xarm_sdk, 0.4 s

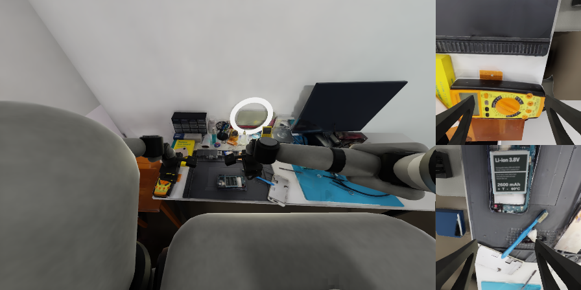R 392 -74 117, -1 0 -100, 100 3 -1, 69. L 393 256 101, 0 0 -100, -100 1 0, 82. Base. Camera 66 60 617, 70 0 -71, 0 -100 -1
right.set_servo_cartesian([391.7, -73.7, 117.5, -179.4, 0.0, 92.0])
right.set_gripper_position(648)
left.set_servo_cartesian([392.6, 256.4, 100.5, 179.9, -0.1, -90.5])
left.set_gripper_position(778)
base.move(0.0, 0.0, 0.0)

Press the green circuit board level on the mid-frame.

finish()
